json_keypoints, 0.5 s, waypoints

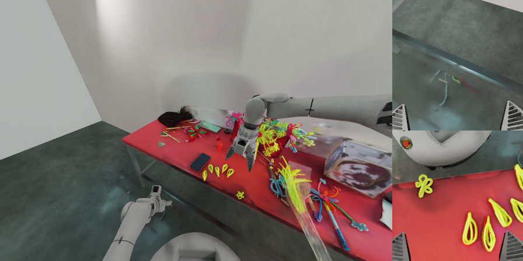R 491 -200 142, 0 0 -100, 56 83 0, 119. L 438 245 -195, 50 3 -87, 2 -100 -2, 119. Base. Camera 46 28 646, 83 1 -55, 3 -100 3
{"right": {"points": [491.5, -200.1, 261.8, 452.5, -257.5, 141.8, 530.2, -142.7, 141.7]}, "left": {"points": [377.9, 241.7, -90.8, 439.0, 175.5, -196.3, 436.7, 314.6, -193.1]}, "base": [0.0, 0.0, 0.000]}

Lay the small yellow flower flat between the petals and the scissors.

{"right": {"points": [491.3, -199.8, 261.9, 452.2, -256.6, 141.7, 530.3, -142.0, 142.1]}, "left": {"points": [377.8, 241.7, -91.1, 438.8, 175.5, -196.6, 436.5, 314.6, -193.4]}, "base": [23.9, -8.2, 0.028]}
